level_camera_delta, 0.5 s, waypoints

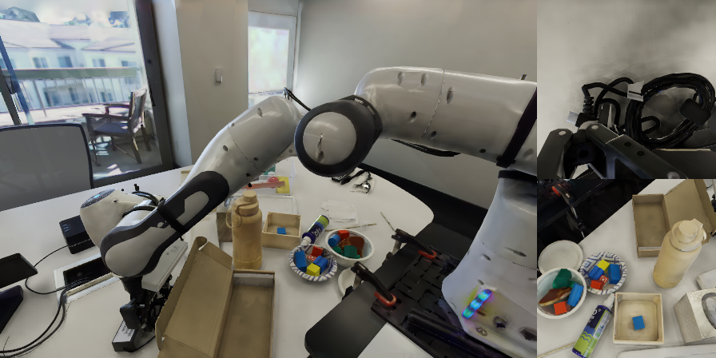R -260 612 432, 22 97 -4, -19 0 -98, 87. Camera 631, 1 46 89, 100 -2 0

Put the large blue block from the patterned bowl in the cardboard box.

R521337499500499501501
